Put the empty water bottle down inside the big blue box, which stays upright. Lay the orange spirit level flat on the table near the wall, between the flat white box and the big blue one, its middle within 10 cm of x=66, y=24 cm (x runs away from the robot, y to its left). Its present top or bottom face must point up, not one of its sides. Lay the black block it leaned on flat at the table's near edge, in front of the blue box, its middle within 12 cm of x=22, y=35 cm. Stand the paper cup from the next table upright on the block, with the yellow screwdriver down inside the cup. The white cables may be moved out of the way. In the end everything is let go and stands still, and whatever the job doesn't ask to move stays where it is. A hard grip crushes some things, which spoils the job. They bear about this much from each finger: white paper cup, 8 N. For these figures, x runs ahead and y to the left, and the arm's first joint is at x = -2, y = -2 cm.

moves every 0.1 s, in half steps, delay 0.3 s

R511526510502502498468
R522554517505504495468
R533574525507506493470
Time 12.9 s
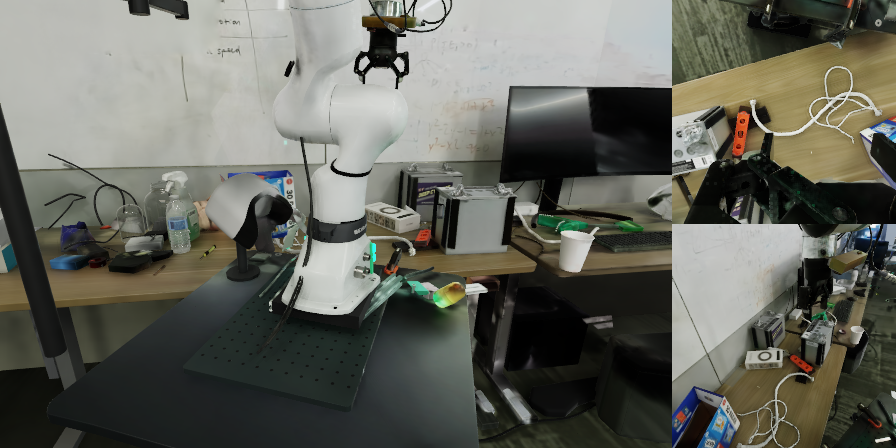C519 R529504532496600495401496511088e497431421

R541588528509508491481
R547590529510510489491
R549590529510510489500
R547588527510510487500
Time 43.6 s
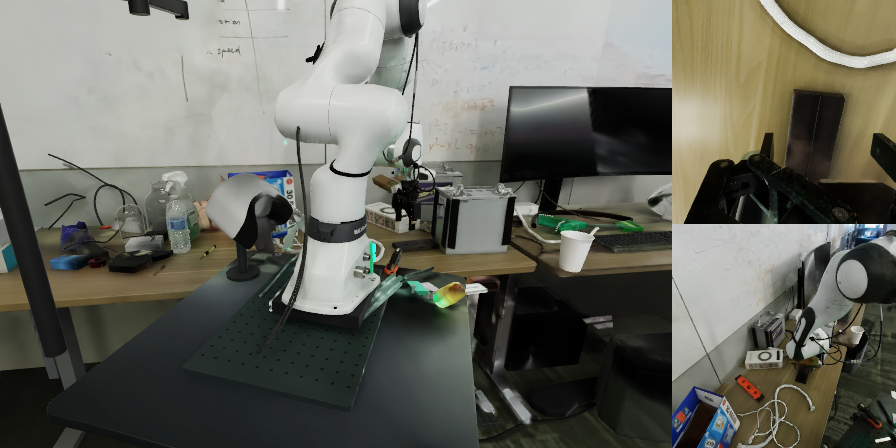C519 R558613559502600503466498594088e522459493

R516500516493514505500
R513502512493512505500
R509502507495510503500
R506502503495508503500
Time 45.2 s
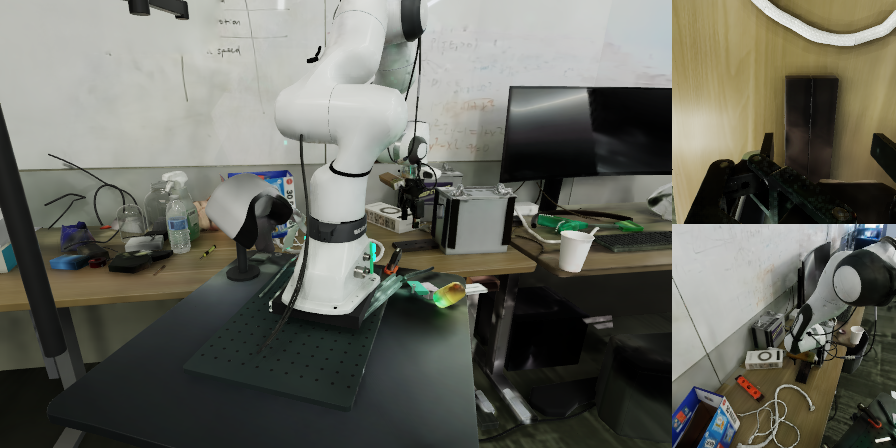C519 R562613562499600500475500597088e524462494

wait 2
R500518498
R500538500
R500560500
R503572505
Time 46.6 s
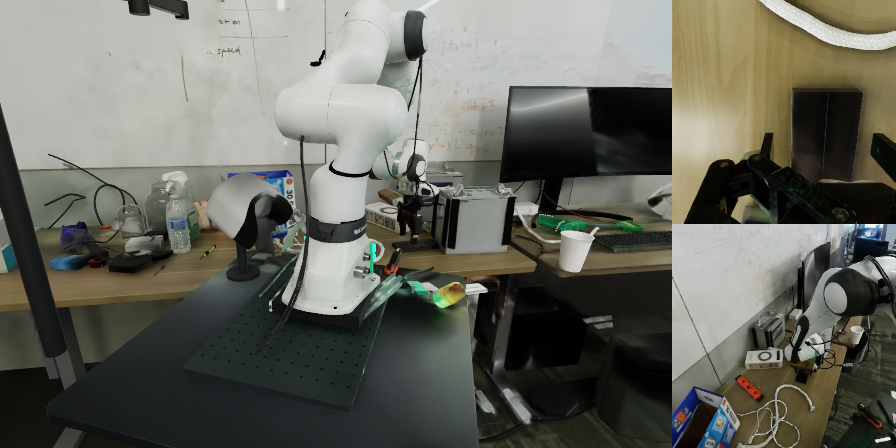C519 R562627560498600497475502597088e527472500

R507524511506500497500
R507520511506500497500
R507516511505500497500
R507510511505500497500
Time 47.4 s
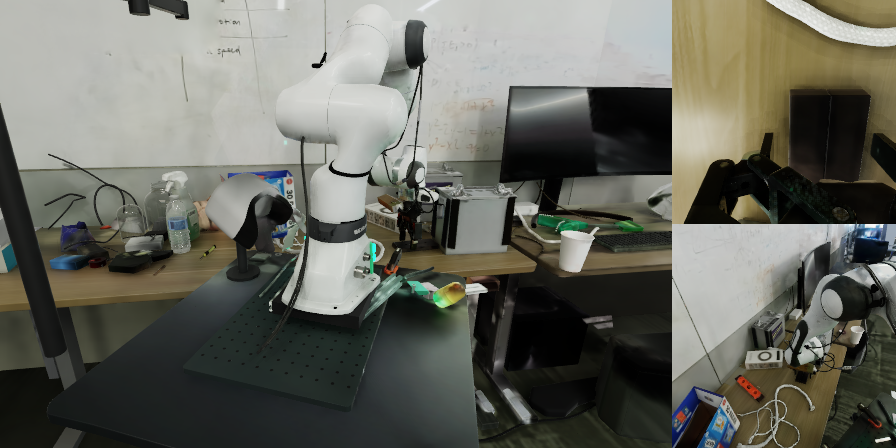C519 R562632561499600498475502597088e528476502

R502504502504500499460
R500502502502500500460
R498500500502500500460
R498498500500500500460
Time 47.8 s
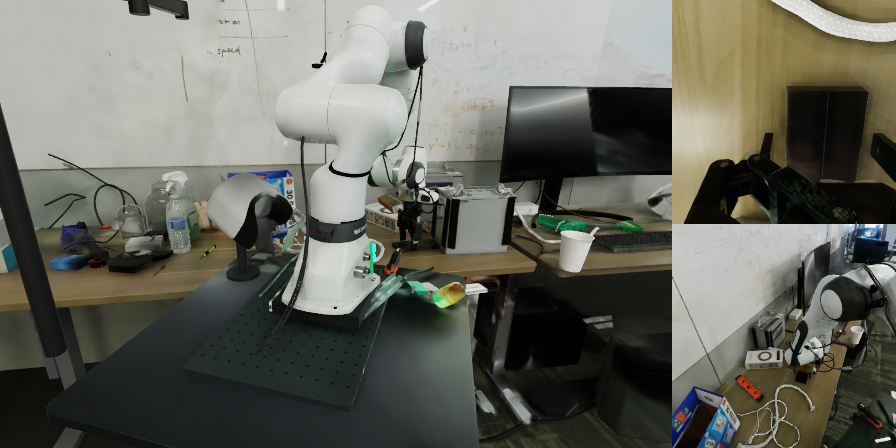C519 R562633562500600499475501597087e528476502

R498498500500498500460
R498498498500498500460
R498498498500498500460
R500498498500500500460
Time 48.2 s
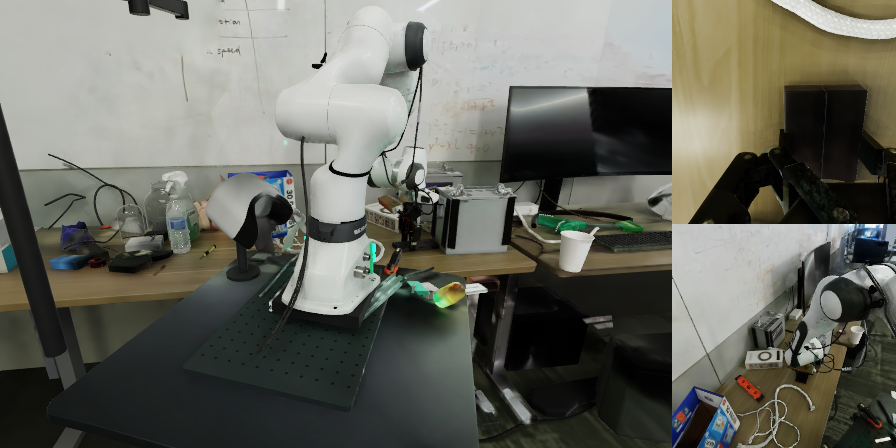C519 R563633562500600500476500597064e528477502

hold
hold
hold
hold
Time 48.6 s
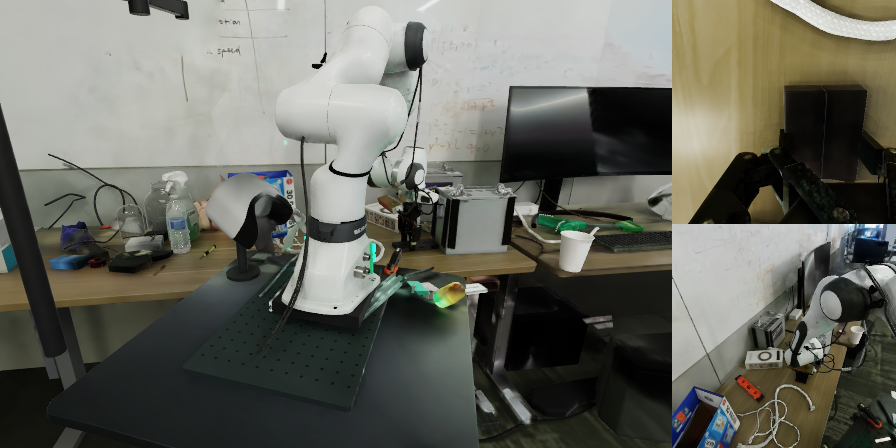C519 R562633562500600500475500597064e528477502

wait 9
R494488497
R488478496
R469438494500504500490
R450400493500506500490
R430388493500508500490
R413392488500510502490
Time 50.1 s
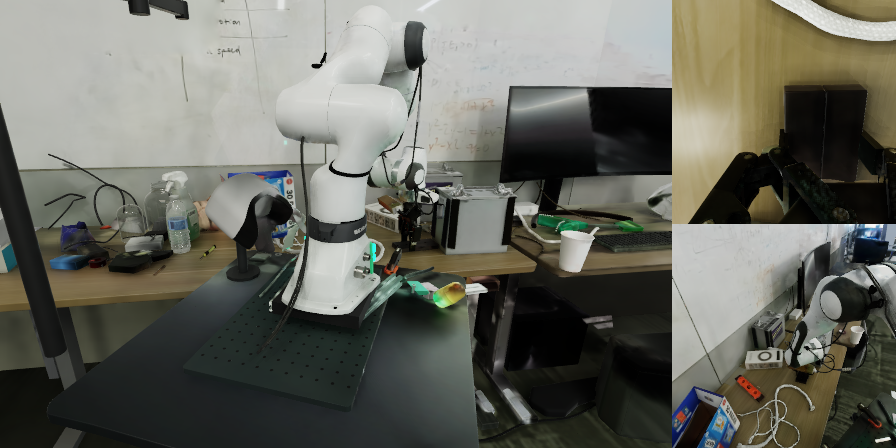C519 R562632562500600500475500597064e527475502

R399420482497510504490
R394446479495510503490
R396466480494510503490
R397478484496512501490
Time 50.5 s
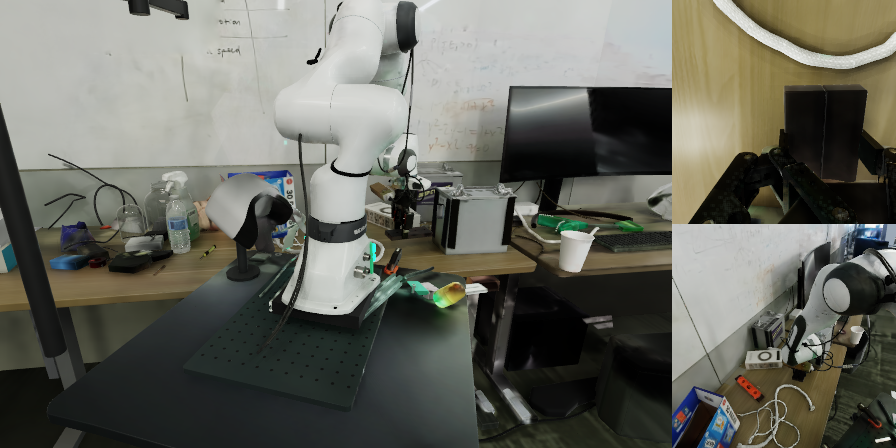C519 R554620563501600502477498597064e520466499

R401484488496512501490
R402484493498510500490
R406484495500510500490
R406484495500510500490
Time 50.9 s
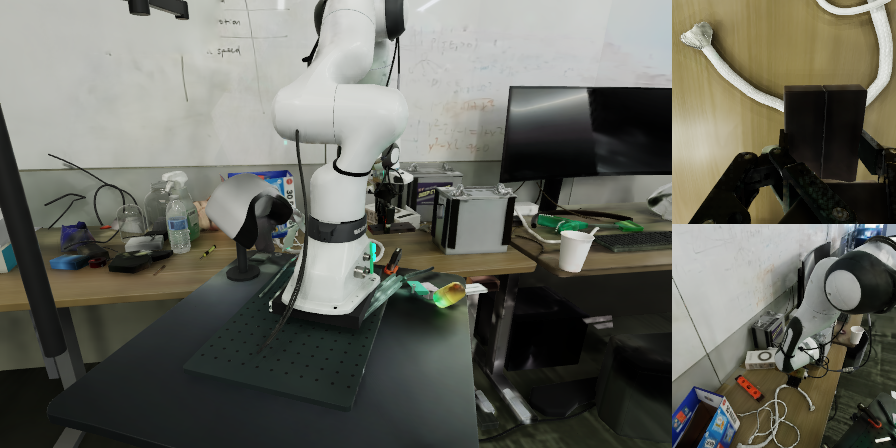C519 R538616561500600500480500598064e512460496

R406484495502510500490
R406484495502510500490
R406484493502510498490
R406484493502512498490
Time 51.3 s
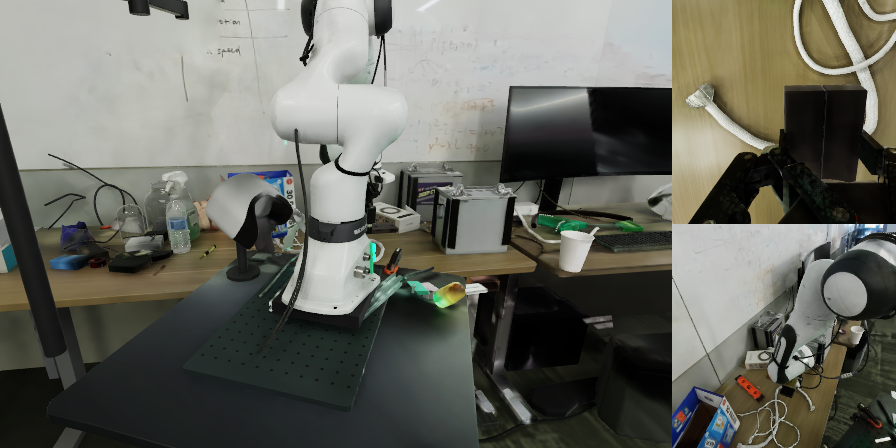C519 R523616560500600499483501599064e504458496

R404484491502512498490
R405486489502510500490
R407486489500510500490
R407486487500510500490
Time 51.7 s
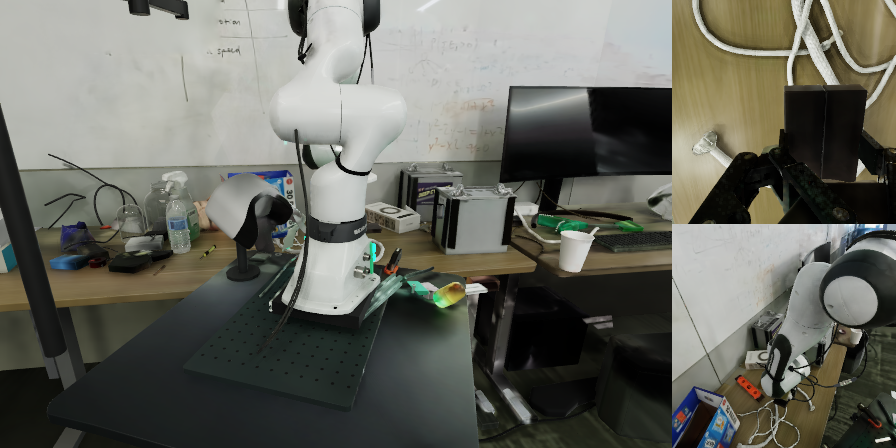C519 R508616558500600499487501599064e497457495

R407488485502510500490
R405488485502510500490
R406488481502510500490
R406488481502510500490
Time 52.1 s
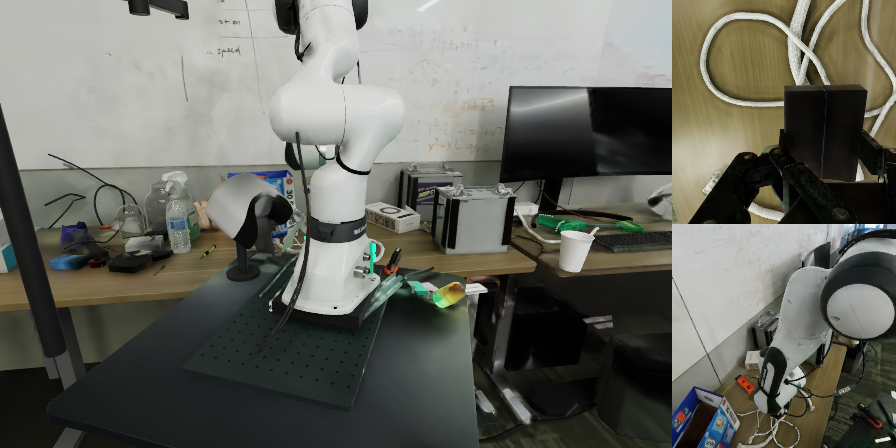C519 R494615556500600499490501599064e489456493

R408488481502510500490
R408490479502510500490
R408490477502512500490
R408492475502512500490
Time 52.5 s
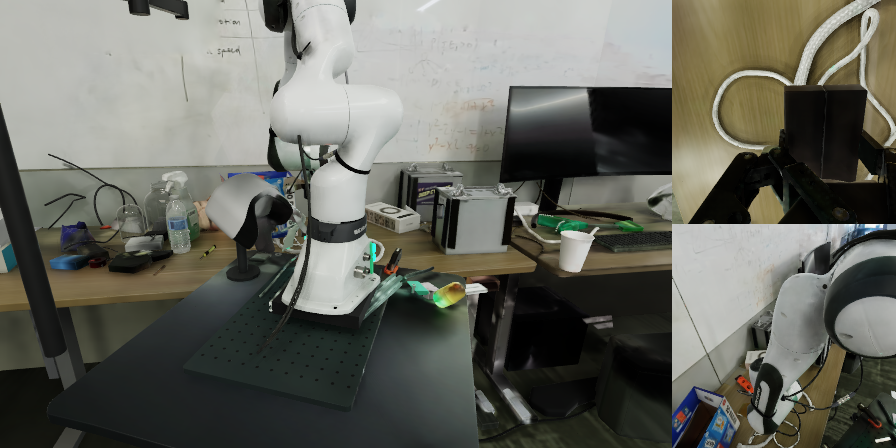C519 R479615553500600499493501600064e482456491

R407492473502510500490
R407492473502510500490
R407494471502510500490
R409496469502510500490
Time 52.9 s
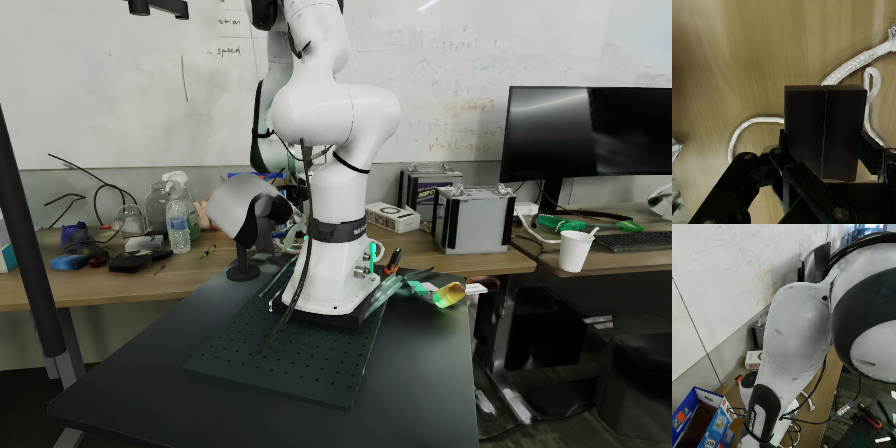C519 R465616548500600499496501600064e475455488

R409496469500510500490
R412498468500510500490
R412508468500510500490
R412518468500510500490
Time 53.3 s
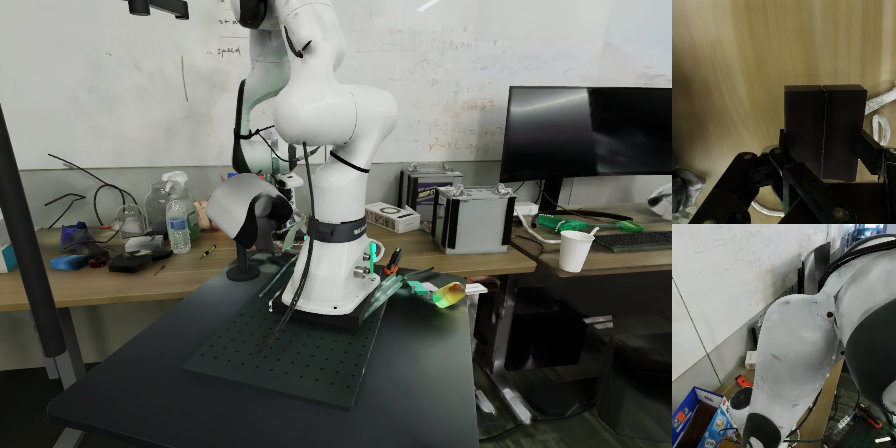C519 R452616543500600500499500600064e468455484

R416526468500510500490
R428546478500508500490
R441558490502508500490
R454564500502506500490
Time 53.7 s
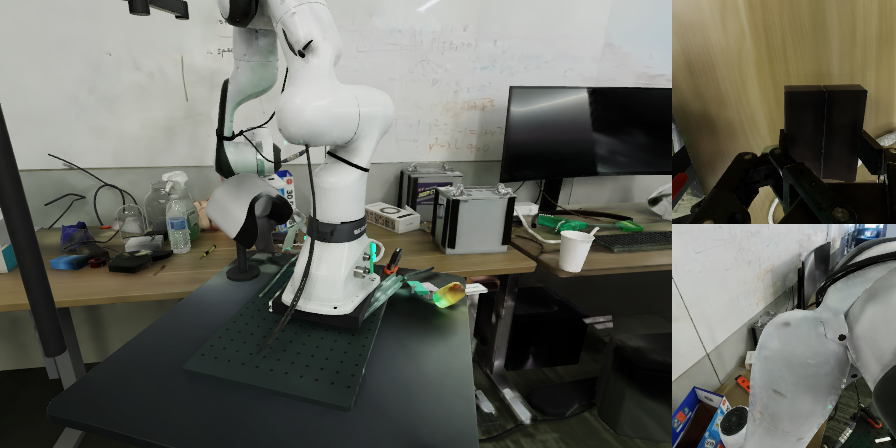C519 R439616536500600499502501600064e462456480

R461562507
R464554509
R464544511
R466536512
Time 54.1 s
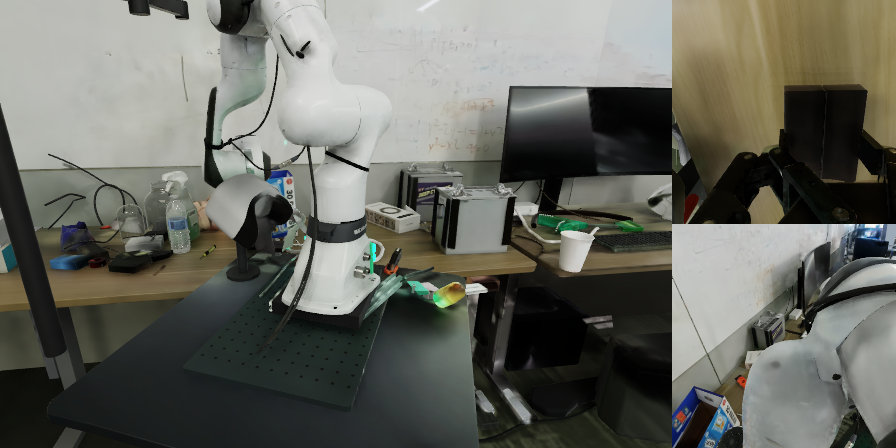C519 R433622531501600500504500600064e457460479

R470532512
R472530510
R474530511
R474532511
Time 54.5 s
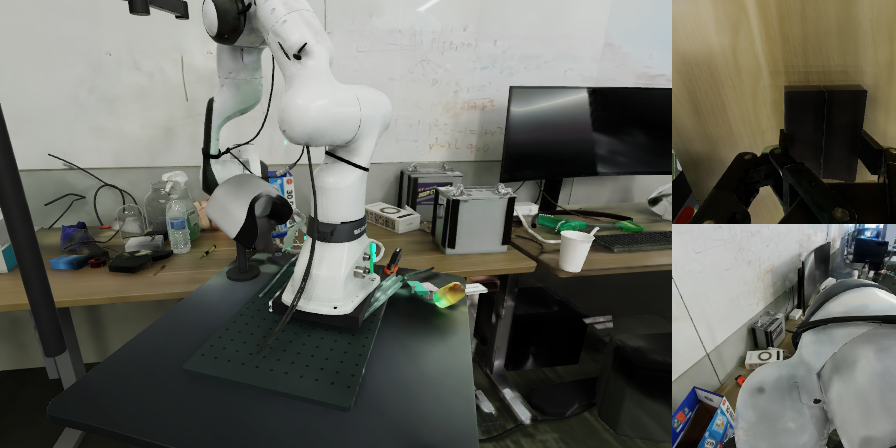C519 R432627531502600500504500600064e454464482

R476528511
R476522511
R476516511499504504490
R476512511499504504490
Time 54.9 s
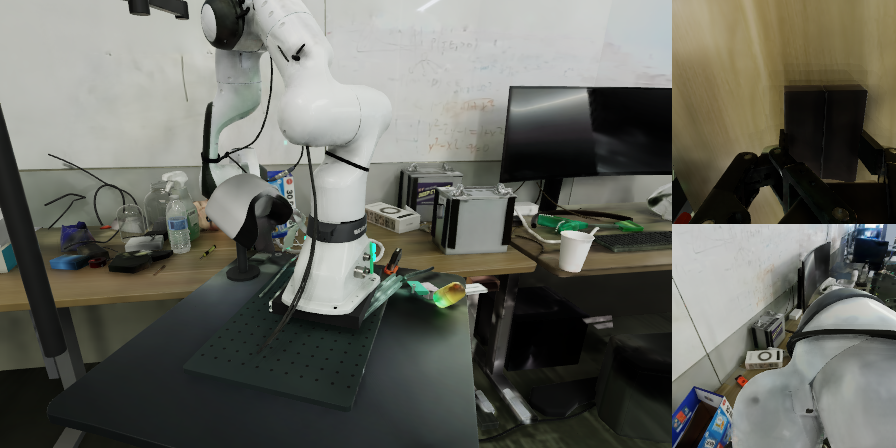C519 R431630531502600500504500600064e453466483

R476510511499504504490
R481510509499504504525
R487508506498502502525
R495506503498502502525
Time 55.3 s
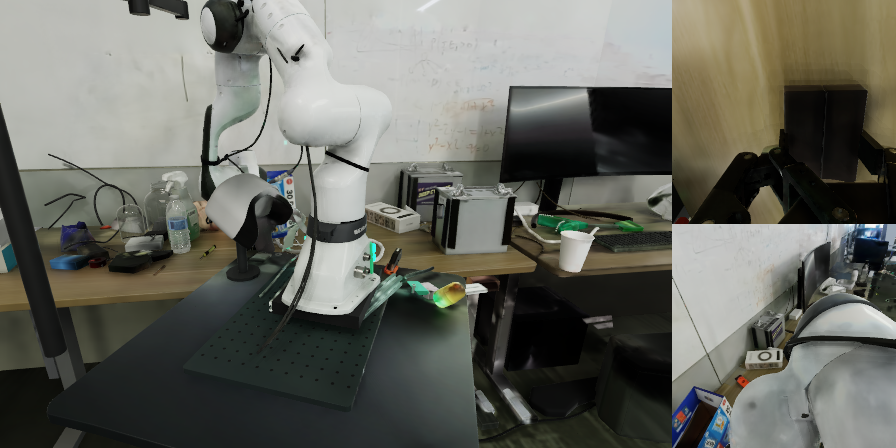C519 R430631532502600501504499600064e452468483

R500504500498500500518
R503502494498500500508
R503500494
R501500494
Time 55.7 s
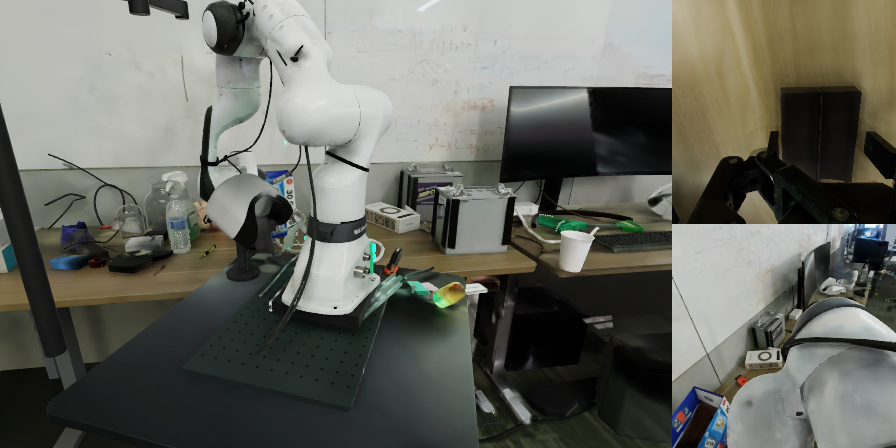C519 R428632533500600501506499600084e452469485

R503498494
R503498496
R503498496
R503498496
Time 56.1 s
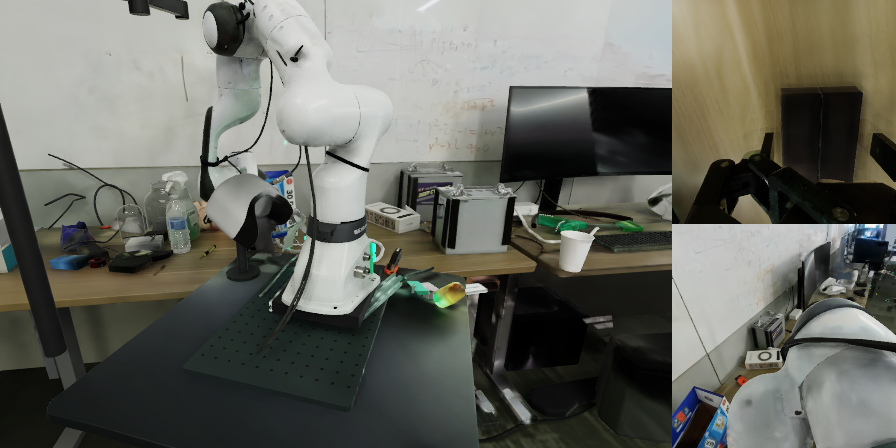C519 R428633533500600500506500600088e452469485

R503498496
R503498496
R503498496
R502498498
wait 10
R509460505500490500500
R514424512500478500500
R535396521500468500500
R551380525500464500500
R569396524500464502500
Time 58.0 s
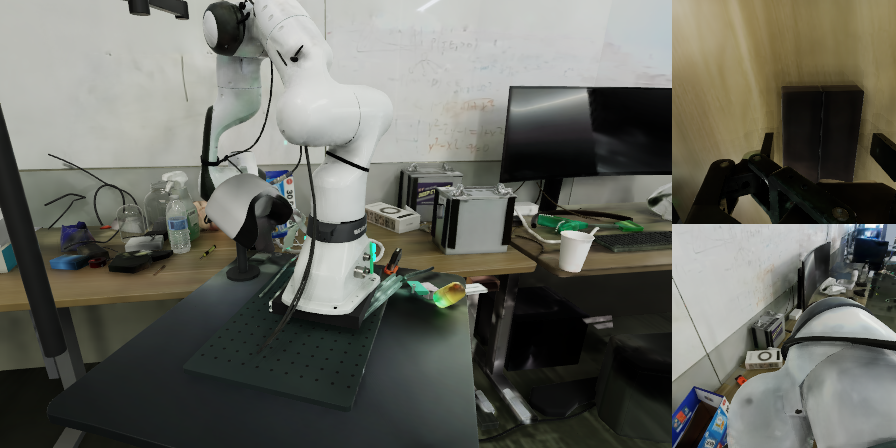C519 R429631533500600500504500600088e453468484

R582418521500466502500
R586440518500468502500
R590456520500468502500
R586462520498468502500
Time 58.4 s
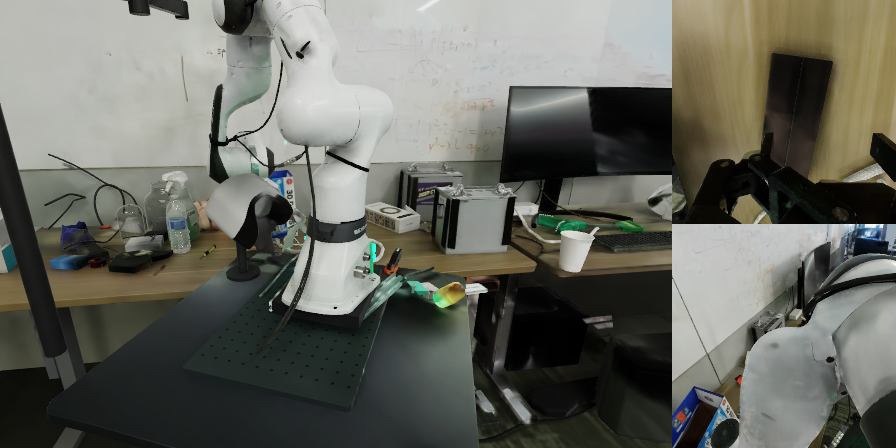C519 R435617538501600500488500599088e461458481

R584464522500468502500
R582464523500468502500
R582462523500466502500
R580462521500466502500
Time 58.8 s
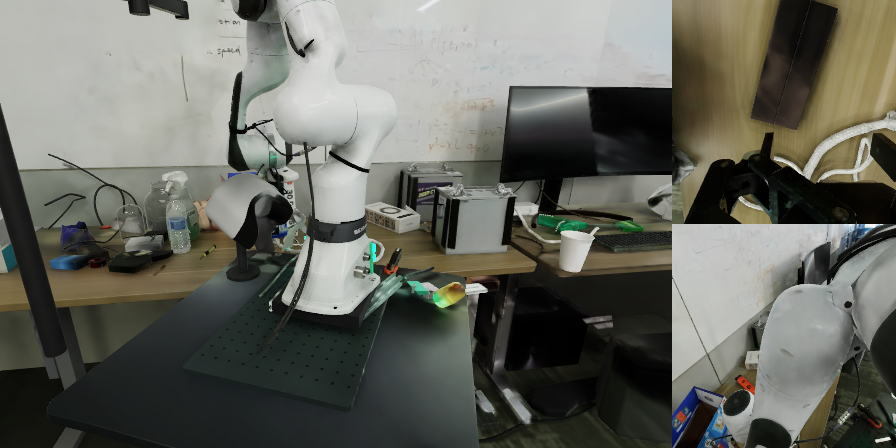C519 R450610542501600500474500597088e470452481

R582462521500468502500
R582462519500468502500
R582462519502468502500
R584464518502468502500
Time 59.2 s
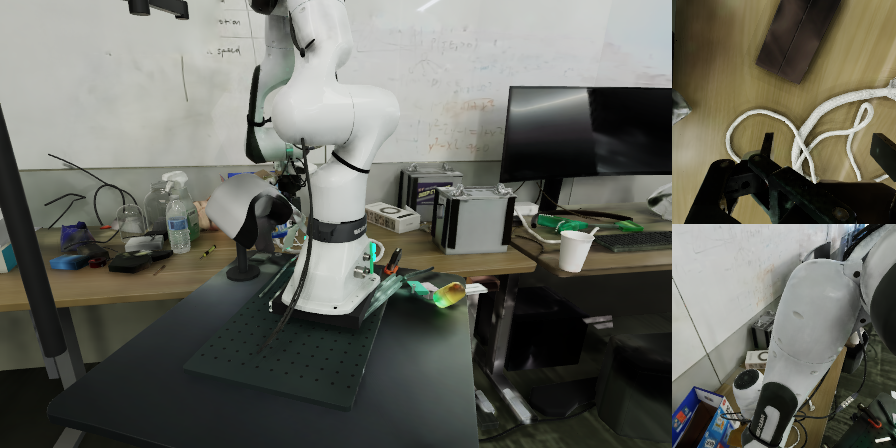C519 R463606546501600499460501592088e478448481

R585464516502466502500
R585464514502466502500
R585464512502468502500
R583464511500468502500
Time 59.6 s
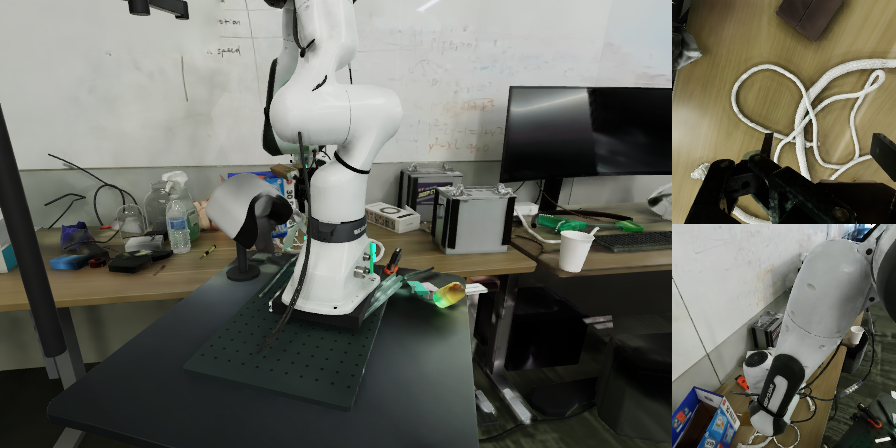C519 R477601549501600499447501585088e486446480

R583464511500468502500
R583464511502468502500
R585464510504468501500
R587466510504470501500
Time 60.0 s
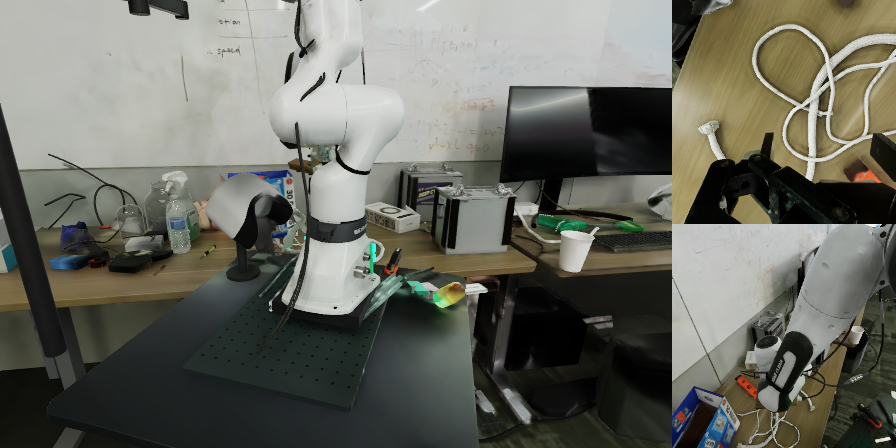C519 R491597551501600499435501576088e493443478

R588468506506474499500
R588468504506478499500
R586468504508482497500
R587468502510482497500
